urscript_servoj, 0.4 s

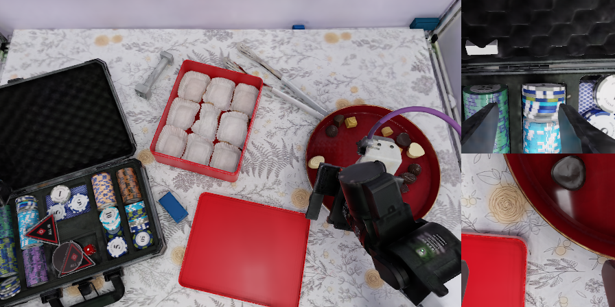R joints 25 70 49 -36 17 33, 276 -208 125, 61 -4 -79, -18 -98 -10, 88. L joints 24 79 57 -33 8 5, 310 426 130, 58 12 -80, 28 -96 6, 38. Camera 146 -1 755, 34 -2 -94, -3 -100 1
servoj([0.4374, 1.2262, 0.8627, -0.6230, 0.2930, 0.5682]) # right
rq_move(0) # right
servoj([0.4243, 1.3846, 1.0020, -0.5734, 0.1363, 0.0787]) # left
rq_move(146) # left

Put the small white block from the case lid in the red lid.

servoj([0.4812, 1.4521, 1.0312, -0.4802, 0.1323, 0.1479]) # left
rq_move(143) # left
